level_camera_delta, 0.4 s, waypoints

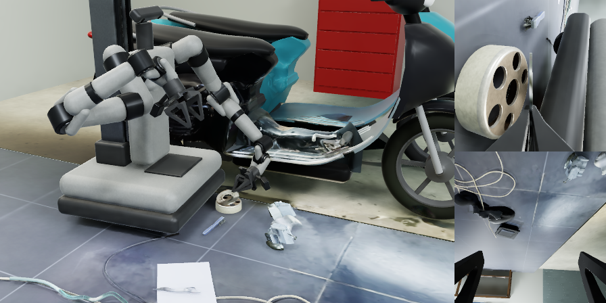R -99 431 1456, 54 81 -23, 36 3 93, 89. L 30 840 1844, -64 35 -69, -24 -94 -25, 2. Camera 905, 0 34 94, 100 0 0

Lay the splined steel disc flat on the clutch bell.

L500500500500500500538
